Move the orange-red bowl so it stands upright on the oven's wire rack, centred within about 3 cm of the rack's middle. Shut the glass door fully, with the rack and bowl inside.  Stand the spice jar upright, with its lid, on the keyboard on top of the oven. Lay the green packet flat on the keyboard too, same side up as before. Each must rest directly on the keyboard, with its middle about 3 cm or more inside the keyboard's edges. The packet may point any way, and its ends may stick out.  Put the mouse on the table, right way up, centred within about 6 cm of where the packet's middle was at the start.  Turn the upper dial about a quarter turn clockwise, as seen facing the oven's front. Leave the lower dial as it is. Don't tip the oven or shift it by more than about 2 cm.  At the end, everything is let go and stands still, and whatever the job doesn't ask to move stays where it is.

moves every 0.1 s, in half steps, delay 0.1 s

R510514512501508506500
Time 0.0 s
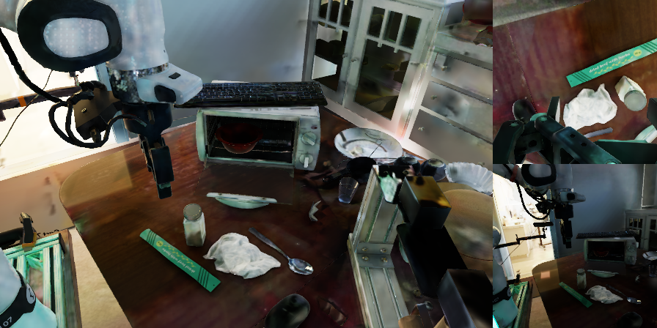C537 R462603362500600491458508590088e359510313

R517528524499516512500
R538556551500532527500
R559580576500544537500
R583606600500558549500
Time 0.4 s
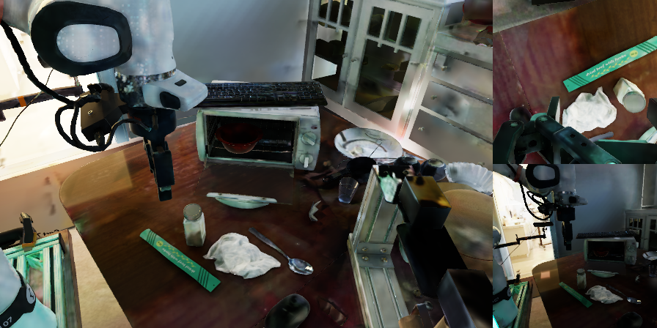C537 R462607365494599492465506593088e366507316

R598624613500566557500
R596636613498564557500
R589642607499560553500
R559640586497546542500
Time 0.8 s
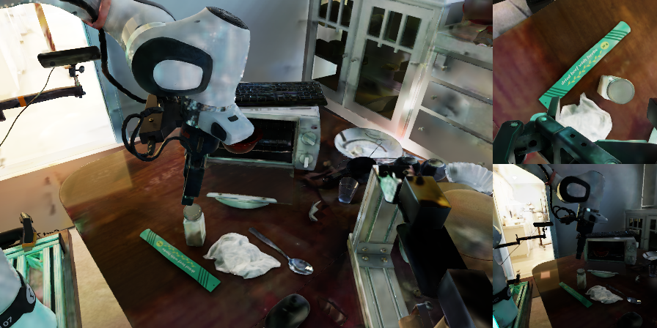C537 R471622379469595499493499600088e396502331

R534632569497536532500
R511604545498524518500
R498578530500516510500
R497540522499510504500
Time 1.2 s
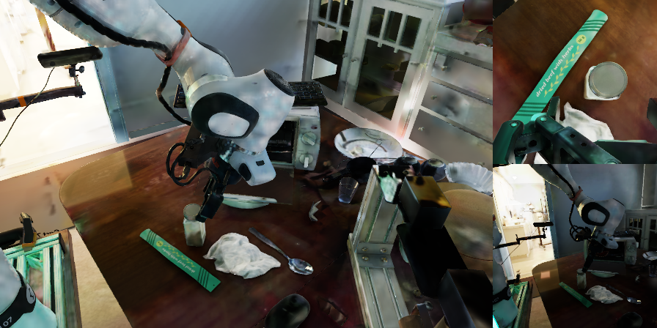C537 R474642387454589504509501600088e420508341

R500514518500506500500
R504500517500506498500
R505496515500506498500
R505498515500506498500
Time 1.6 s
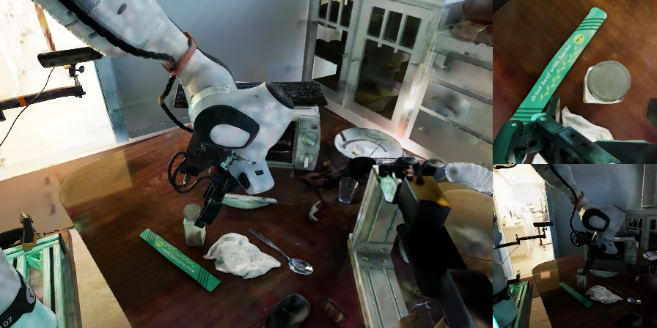C537 R474645388452588504510501600088e423509343

R503498513
R504498511
R503500507
hold
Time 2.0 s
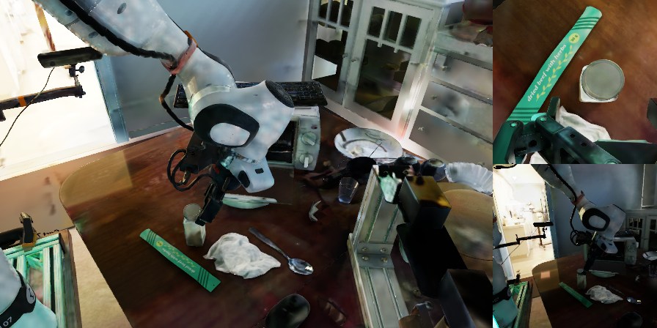C537 R474645389453588505512501599088e423509343

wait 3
R487520501
R477538503
R467558503500498500495
R457572501500496500495
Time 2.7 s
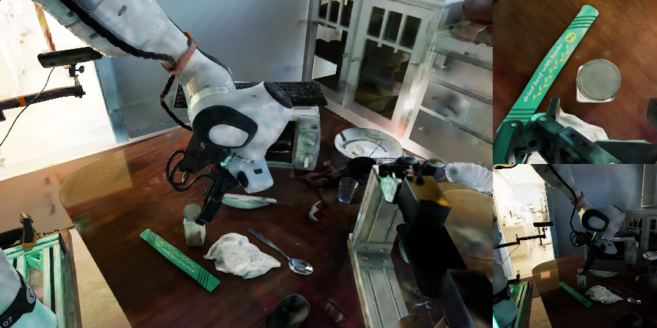C537 R473647390454588506513500599087e424510344

R459568499500496500491
R464558496500496502495
R477538495502498500482
R487522495502498500486
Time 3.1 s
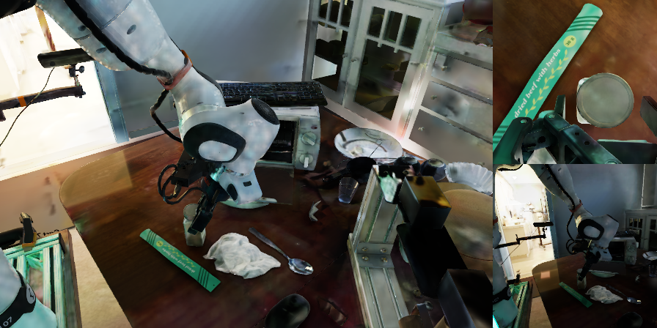C537 R468656391453588505513501599076e426511346

R493510494502498500460
R495504495502496500460
R495504495502496500460
R495504495502496500460
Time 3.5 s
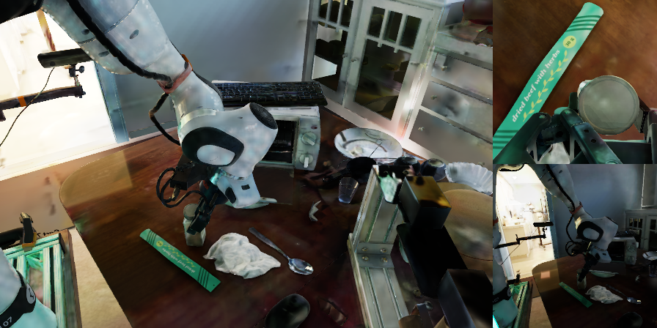C537 R468657391453588505513502599049e427512347

R495504495502496500460
R495504495502496500460
R499480494502498500460
R504456493502498500460
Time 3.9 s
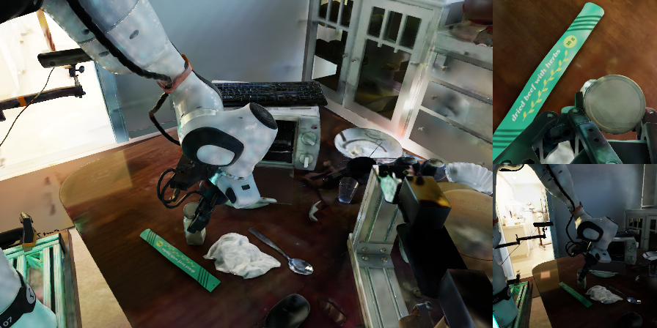C537 R468657391453588505512501599043e427512346

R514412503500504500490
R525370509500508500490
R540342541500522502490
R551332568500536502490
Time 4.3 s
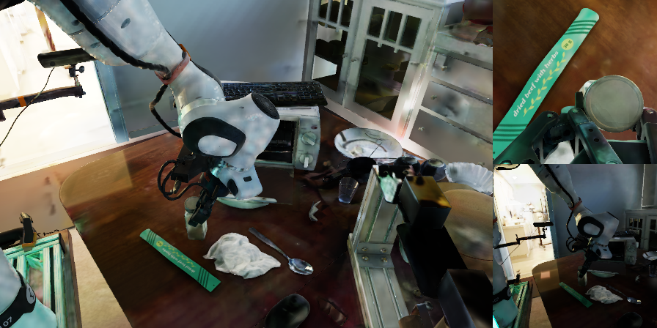C537 R470650393454588506513500599041e424510345

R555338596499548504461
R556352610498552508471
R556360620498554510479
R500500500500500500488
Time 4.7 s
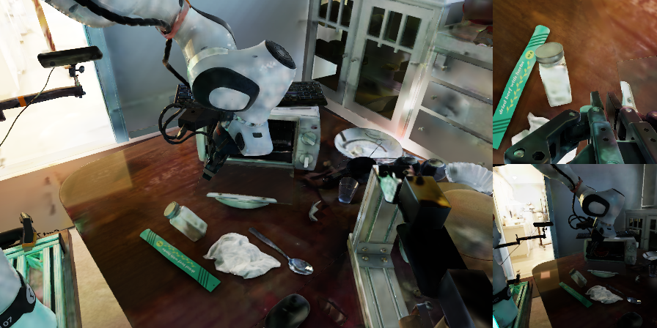C537 R478627407457588519534497594007e417507342

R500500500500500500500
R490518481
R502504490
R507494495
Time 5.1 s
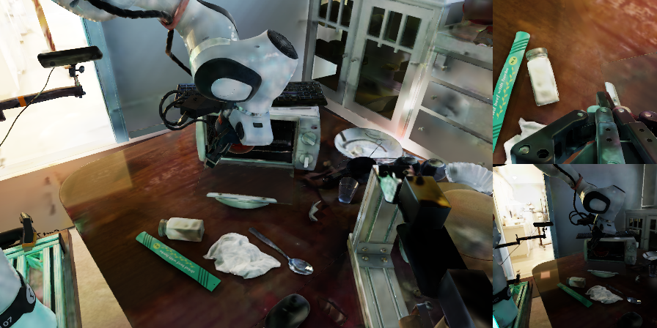C537 R479626410457588520537496593000e417507342

R507494495
R507494495
R495502487496498489514
R482510480494494480511
R455524464488486463532
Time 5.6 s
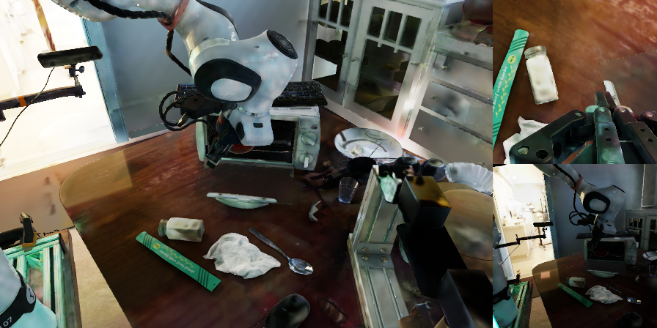C537 R479626409459589520537496593007e416507342

R427534451481478447523
R401542438477472434540
R386546429475472425540
R393558426477476427540
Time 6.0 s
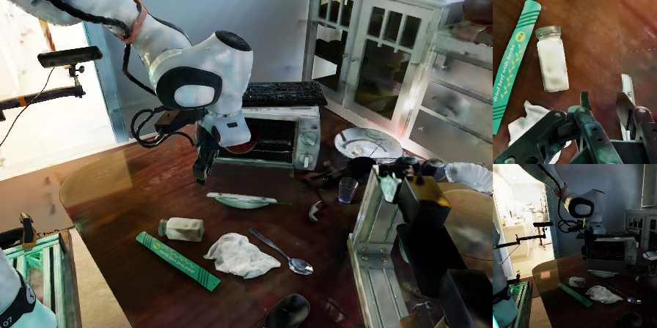C537 R472634405480598509524496597037e406504339

R407568427479478434540
R439580440486486450536
R469590454491490465527
R494580470496498481518
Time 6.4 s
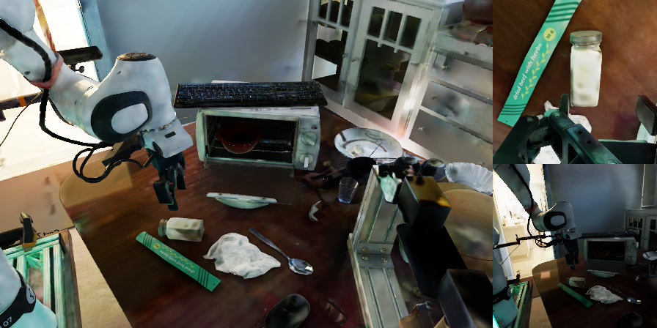C537 R459645396512599498511500599075e393502336

R507570487500502492508
R510546502
R506528510
R505514515
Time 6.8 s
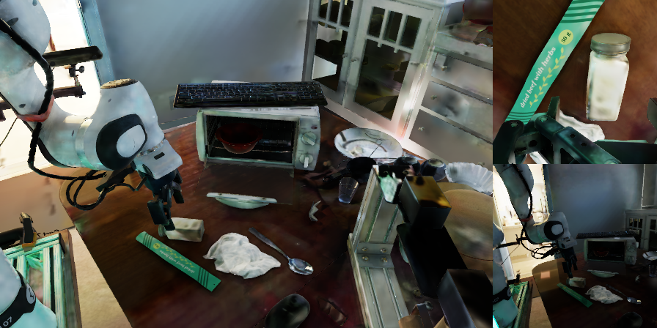C537 R459654392518598497510501600088e398503339

R507506516
R507502514
R508502512
R506504510
